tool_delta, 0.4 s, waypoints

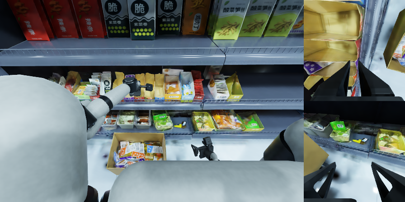R 318 812 353, -30 50 81, 95 6 31, 90. L -109 538 590, 0 92 39, 3 39 -92, 20. Base. Camera 625, -1 72 70, 100 1 0

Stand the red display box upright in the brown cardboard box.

R500500500500500500499 L503498501500500500501 B500500500
